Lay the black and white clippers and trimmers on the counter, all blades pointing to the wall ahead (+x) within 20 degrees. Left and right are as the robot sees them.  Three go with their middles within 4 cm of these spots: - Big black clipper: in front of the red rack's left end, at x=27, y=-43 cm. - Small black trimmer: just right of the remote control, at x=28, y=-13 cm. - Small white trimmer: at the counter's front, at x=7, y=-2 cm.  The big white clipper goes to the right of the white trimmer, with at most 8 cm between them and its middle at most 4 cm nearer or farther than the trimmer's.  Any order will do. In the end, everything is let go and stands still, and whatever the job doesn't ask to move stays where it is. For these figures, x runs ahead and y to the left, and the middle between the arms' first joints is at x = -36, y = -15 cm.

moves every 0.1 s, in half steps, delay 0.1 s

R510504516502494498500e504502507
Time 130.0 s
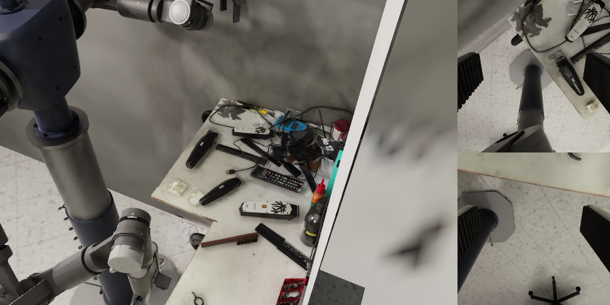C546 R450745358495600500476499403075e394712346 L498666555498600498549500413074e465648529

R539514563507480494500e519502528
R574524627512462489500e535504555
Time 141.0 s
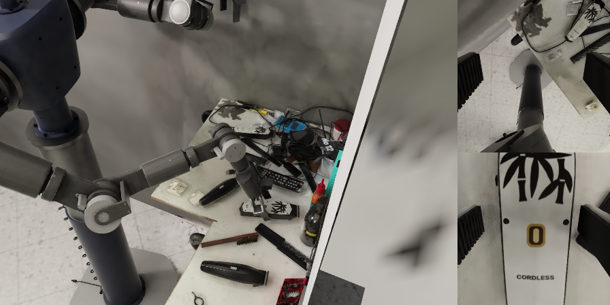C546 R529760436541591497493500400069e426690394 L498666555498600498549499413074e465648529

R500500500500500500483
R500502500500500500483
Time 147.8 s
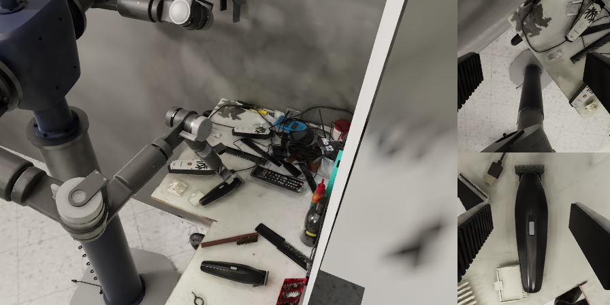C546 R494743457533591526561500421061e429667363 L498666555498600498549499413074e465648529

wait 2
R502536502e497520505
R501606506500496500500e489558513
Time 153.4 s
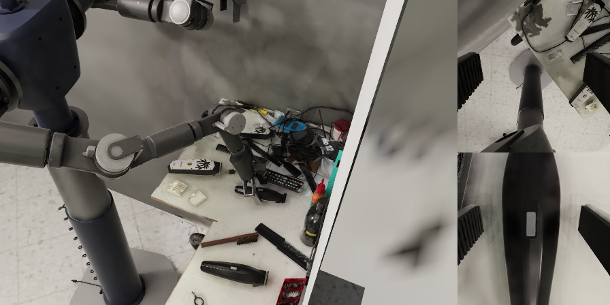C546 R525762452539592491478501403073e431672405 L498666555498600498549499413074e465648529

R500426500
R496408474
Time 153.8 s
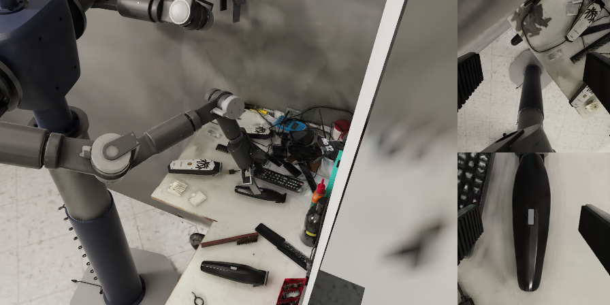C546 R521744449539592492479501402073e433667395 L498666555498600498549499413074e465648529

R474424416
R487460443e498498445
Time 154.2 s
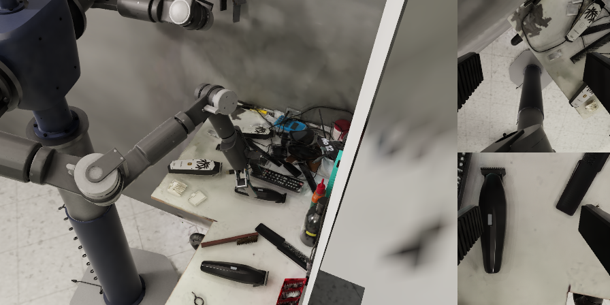C546 R519734437540591491477501403073e434665382 L498666555498600498549499413074e465648529

hold
hold
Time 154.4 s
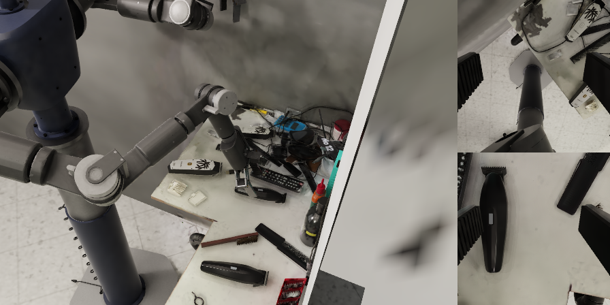C546 R519734438540591491477501403073e433665382 L498666555498600498549499413074e465648529

hold
L504506499500506500500e500504498
L512524497504520501500e497518497
L523550495507538505500e492536494
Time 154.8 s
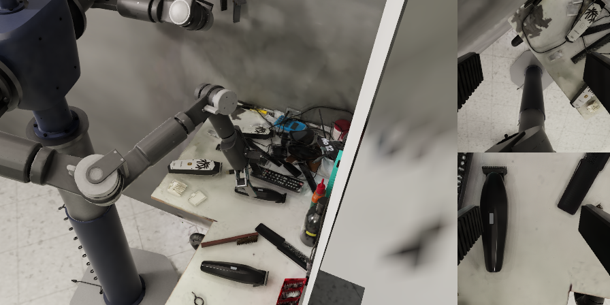C546 R519734438540591491477501403073e433665382 L499667555499600499546500411074e465649529

L535576490508554506500e490552490
L539598481508568508500e483564488
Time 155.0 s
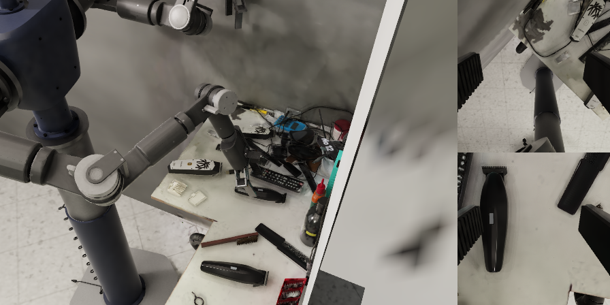C546 R519734438540591491477501403073e433665382 L502673554498600503530503405074e464653528

L540616470507578511500e476574485
L538634458503586512500e472578486
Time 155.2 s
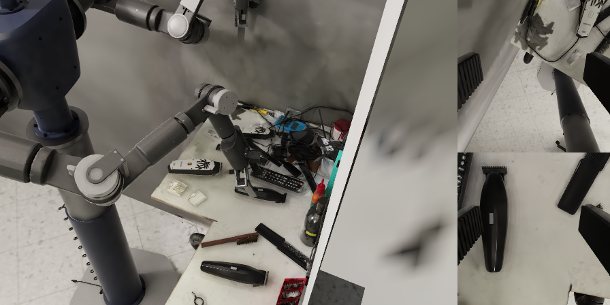C546 R519734438540591491477501403073e433665382 L507684552497600507501507400074e462660527

L531646446499588513500e466582485
L520652434495586513500e462580486
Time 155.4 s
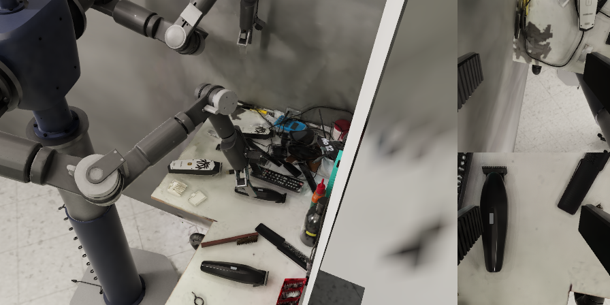C546 R519734438540591491477501403073e433665382 L512698547496599509467507406074e459668526

L508652426491582512500e458574489
L495644425489574513500e458568489
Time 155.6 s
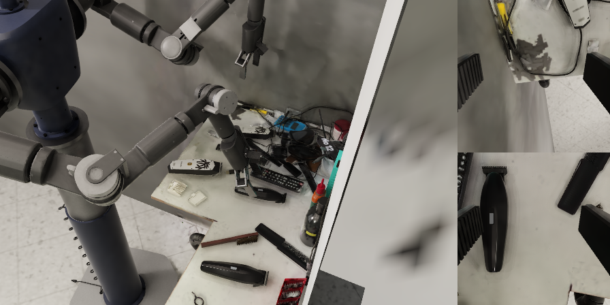C546 R519734438540591491477501403073e433665382 L515714540495600508438503422074e455676524

L485630427488564511500e461558492
L481608437488552509500e464548494
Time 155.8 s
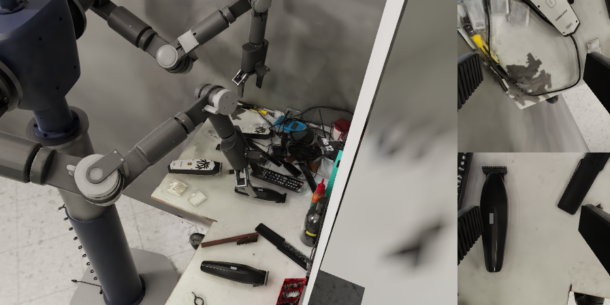C546 R519734438540591491477501403073e433665382 L515731530492600505415496447074e450684523

L481582451489538507500e472534496
L485548471493520504500e483522498
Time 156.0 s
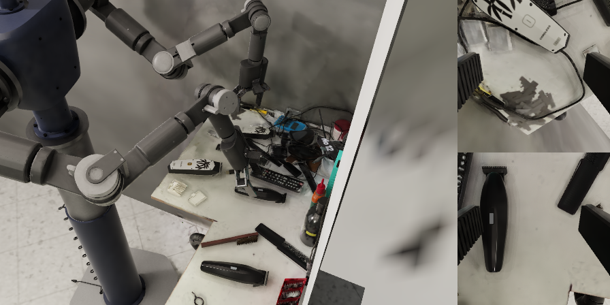C546 R519734438540591491477501403073e433665382 L514739525491600503410493458074e448687523

L491518490498506502500e493508497
L498504498
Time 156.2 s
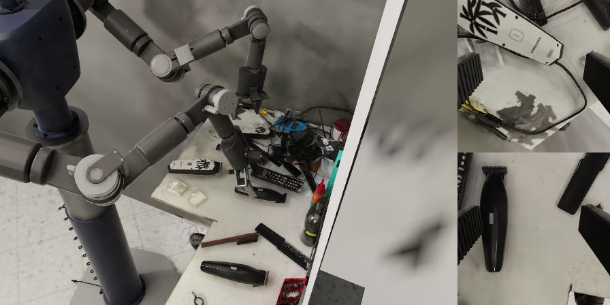C546 R519734438540591491477501403073e433665382 L512743523490599501407491463074e446689522

hold
hold
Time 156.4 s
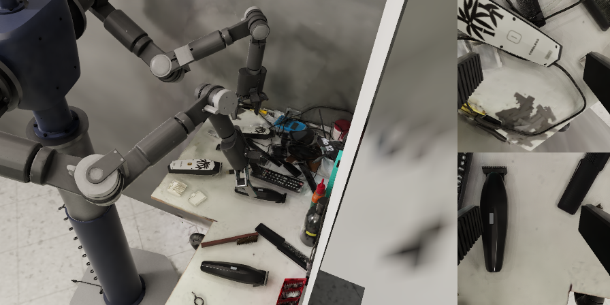C546 R519734438540591491477501403073e433665382 L512743522489599501407491464074e446690523

hold
L500500500494548501500
L500500500490594500500
L501502506492600500500
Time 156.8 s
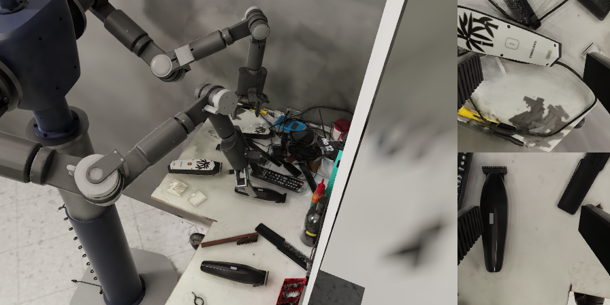C546 R519734438540591491477501403073e433665382 L512743521490599501401490501074e447691524

L501502506492600500500e520536553
L501500506490600500500e526536562
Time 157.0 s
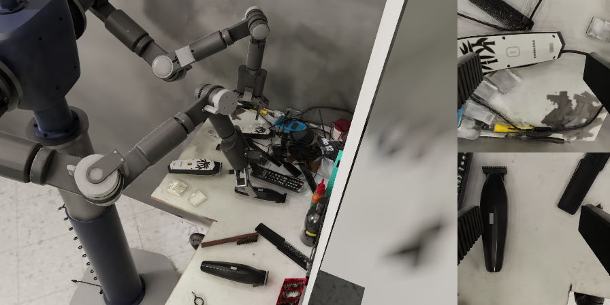C546 R519734438540591491477501403073e433665382 L512742520490600500409491541074e448694528

L504504519494600501500
L502504510494600501500
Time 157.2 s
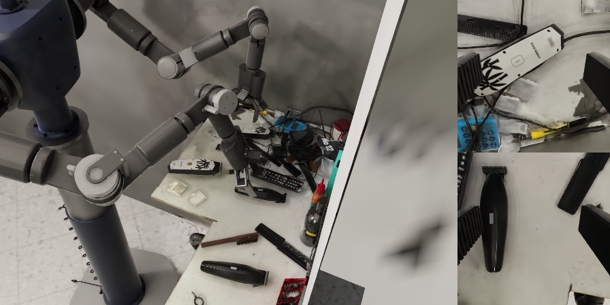C546 R519734438540591491477501403073e433665382 L512743521490599501433492574074e451696533

L503502505492600500500
L501500506490600500500e519516549
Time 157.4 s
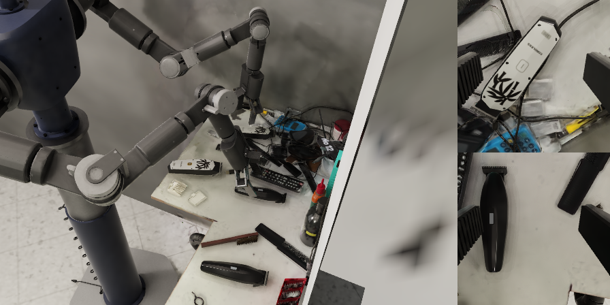C546 R519734438540591491477501403073e433665382 L512743521490599501459495591074e452698536

L502500508492600500500e522514552
L505502511498552498500
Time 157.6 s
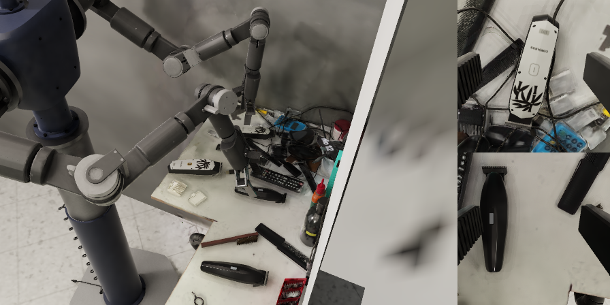C546 R519734438540591491477501403073e433665382 L511743521490600501498499600074e454699540

L504502507
hold
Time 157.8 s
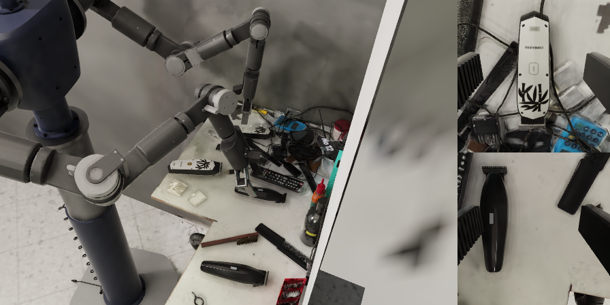C546 R519734438540591491477501403073e433665382 L512743522491600501511500599074e455700543

hold
L510520500e500500498
L528564498e491502490
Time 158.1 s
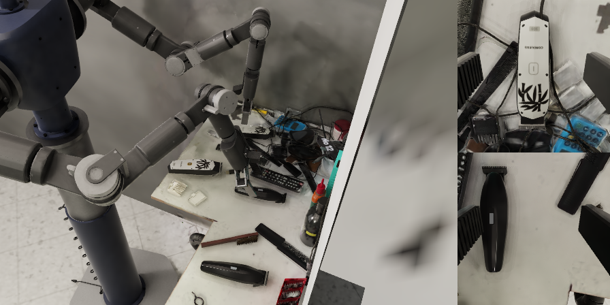C546 R519734438540591491477501403073e433665382 L512744522491600502511499599074e454700543

L532598495498502502500e486504483
L515586493e487504487
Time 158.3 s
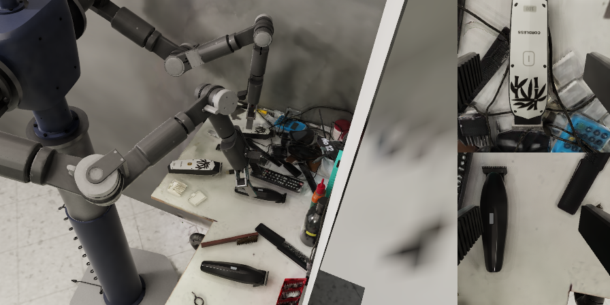C546 R519734438540591491477501403073e433665382 L517752522492600502511499599074e454700542

L499538494e492504494
L497508497
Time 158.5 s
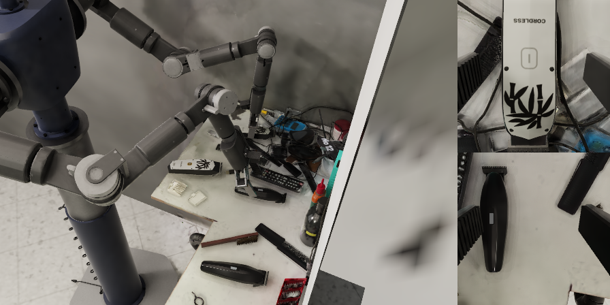C546 R519734438540591491477501403073e433665382 L517760522490600502512500599074e452701541

hold
hold
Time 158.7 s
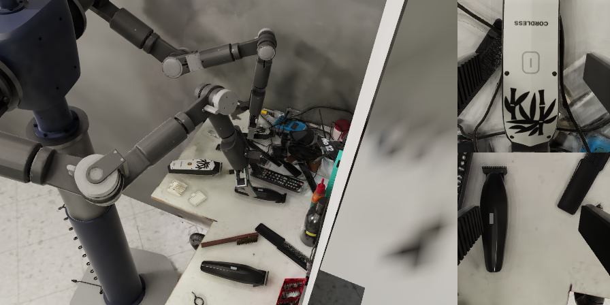C546 R519734438540591491477501403073e433665382 L517760522490599501512500599074e452701541

hold
L500500500502502500492
L500500500502502500492
L500500498500500500483
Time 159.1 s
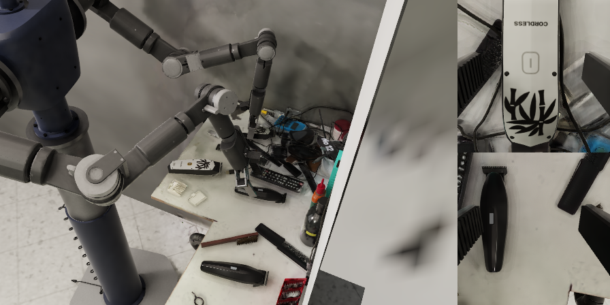C546 R519734438540591491477501403073e433665382 L517760522490599502512499599070e452701540

L500500500500500500483
L500500500500500500483
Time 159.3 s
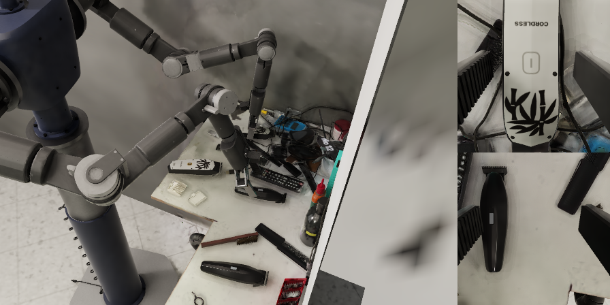C546 R519734438540591491477501403073e433665382 L517760521490599502512499599052e452701540

L500500500500500500483
L500500500500500500483
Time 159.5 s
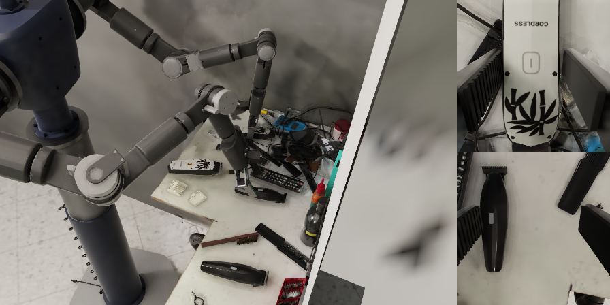C546 R519734438540591491477501403073e433665382 L517760521490599502512499599044e452701540

L500500500500500500483
L500500500500500500492
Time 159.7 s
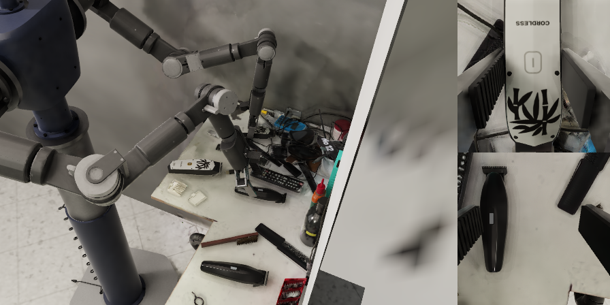C546 R519734438540591491477501403073e433665382 L517760521490599502512500599040e452701540

L500500500500500500492
L500462500500500500492
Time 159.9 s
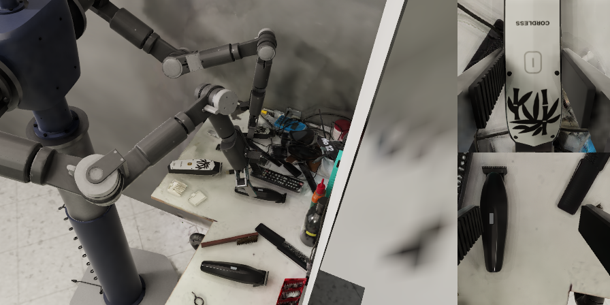C546 R519734438540591491477501403073e433665382 L517760521490599502512500599040e452700540

L500424500
L485406487500502498490
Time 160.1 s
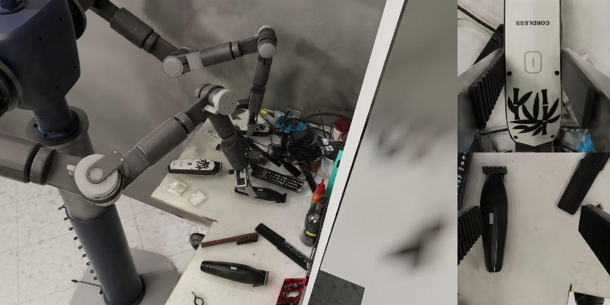C546 R519734438540591491477501403073e433665382 L517755522489599502512499599040e453699540

L464404476500504498490
L477446481e503494495
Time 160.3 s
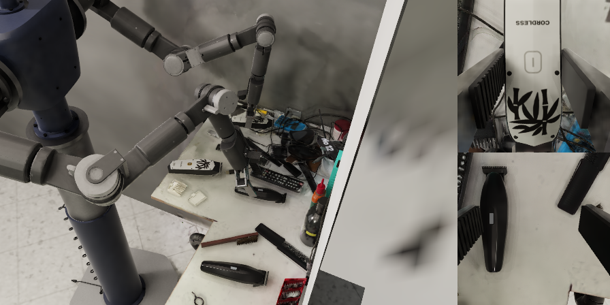C546 R519734438540591491477501403073e433665382 L514745520489599502513499599040e454697538

L498486492e506502507
L503500505
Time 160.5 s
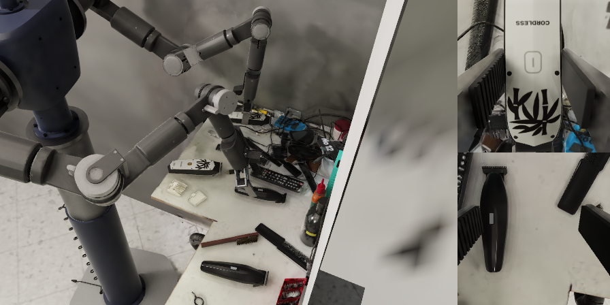C546 R519734438540591491477501403073e433665382 L512740518490600501514500599040e454696537

hold
hold
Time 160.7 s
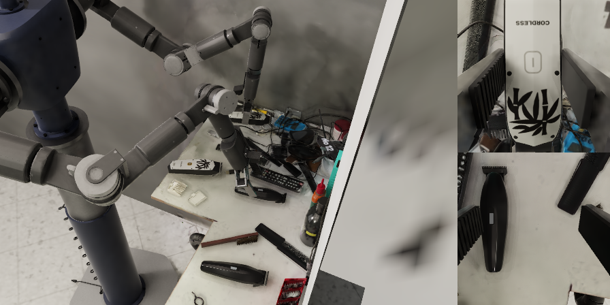C546 R519734438540591491477501403073e433665382 L512741518490600502514500599040e454696538

hold
L481508488e487514497
L430530455502502500490e454548488
L369552421504506499490e415580480
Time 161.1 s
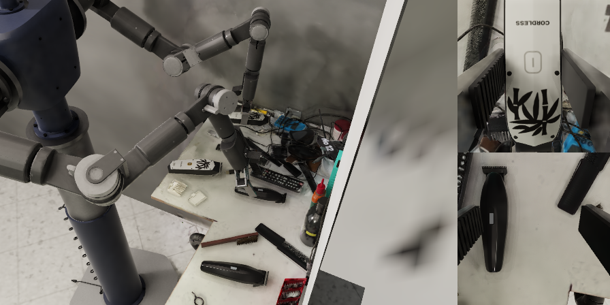C546 R519734438540591491477501403073e433665382 L506743514491600502514499599040e450701537

L326558403502510500490e390592478
L321548410498514500490e391578482
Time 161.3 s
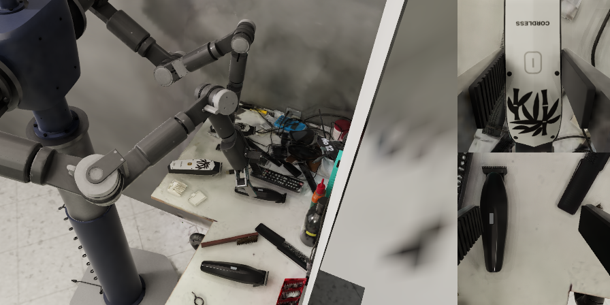C546 R519734438540591491477501403073e433665382 L493747507491600503515498599040e443707535

L372530441498514502490e424550489
L446512478498506502490e468518495
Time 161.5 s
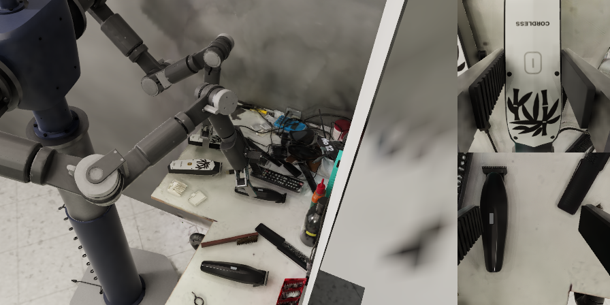C546 R519734438540591491477501403073e433665382 L476751498491600503521499598040e433714534

L489502496
L498502500
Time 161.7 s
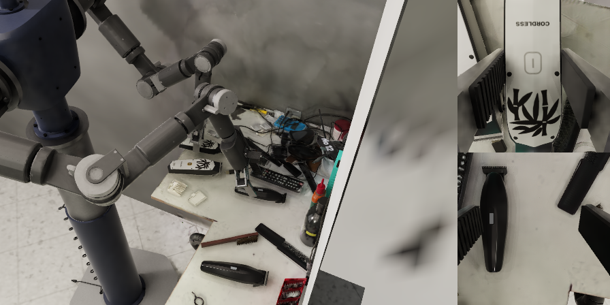C546 R519734438540591491477501403073e433665382 L471752496490599503523499597040e430716533

L500500500
hold
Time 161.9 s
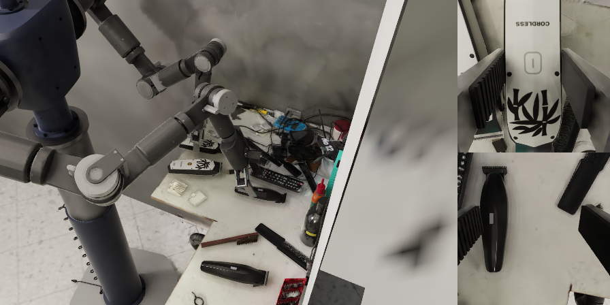C546 R519734438540591491477501403073e433665382 L472752496490599503522499597040e430716533

L502518500e495506507
L500550500e488520521
L497556503e489522525
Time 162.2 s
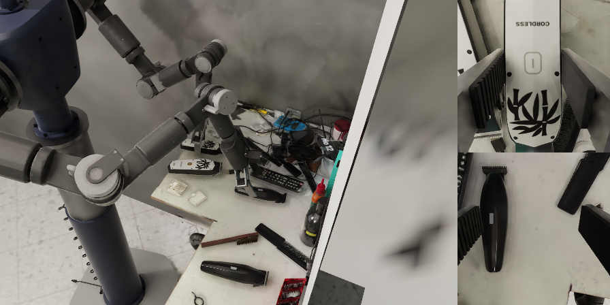C546 R519734438540591491477501403073e433665382 L472756496491600502522500598040e429718535

L497530505e495512513
L498506502
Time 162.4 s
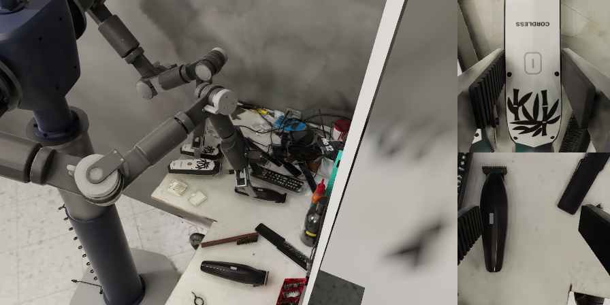C546 R519734438540591491477501403073e433665382 L472761496490599503522499598040e428720536

hold
hold
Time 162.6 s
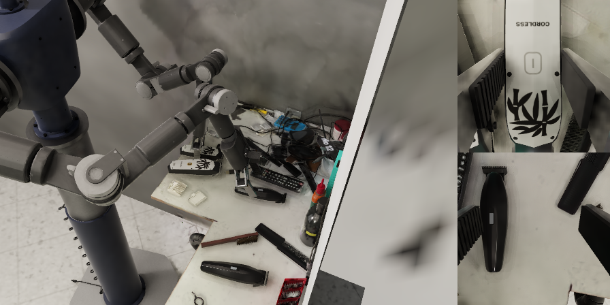C546 R519734438540591491477501403073e433665382 L472761496490599503522499598040e428720537

hold
L500502500500500500514
L500502500500500500513
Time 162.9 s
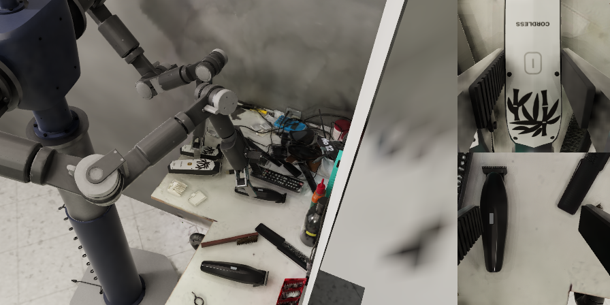C546 R519734438540591491477501403073e433665382 L472761496490599503522499598041e428720537

L500498500500500500511
Le519500518
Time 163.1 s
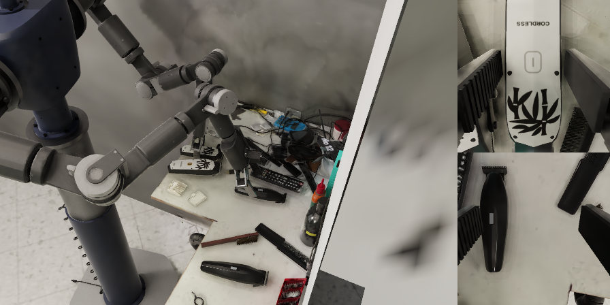C546 R519734438540591491477501403073e433665382 L472761496490599503522499598050e428720537

L500462500e536488514
L506426507
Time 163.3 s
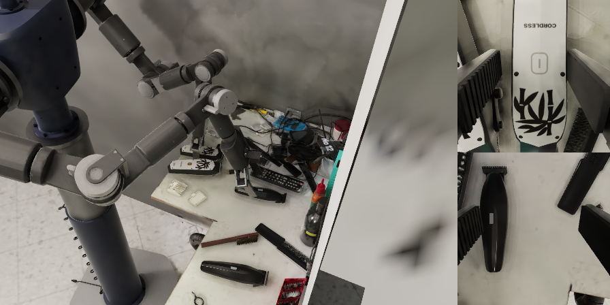C546 R519734438540591491477501403073e433665382 L471759496490599503522500598050e430719538

L525408511
L544404521
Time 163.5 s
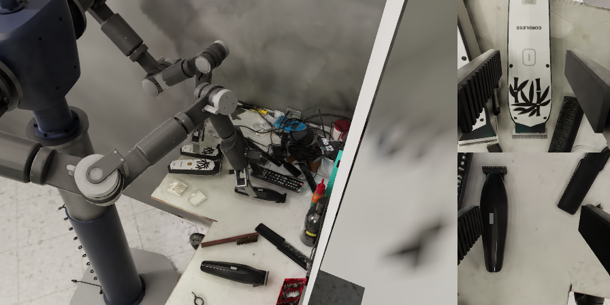C546 R519734438540591491477501403073e433665382 L472751498490599504522499598050e435716538

L532444513
L513484501e524490513
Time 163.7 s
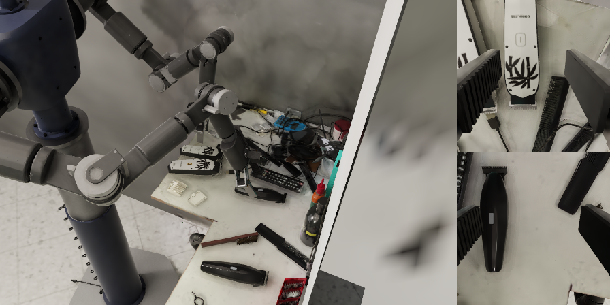C546 R519734438540591491477501403073e433665382 L476742499490599503522499598050e440712537

Le511498514
hold
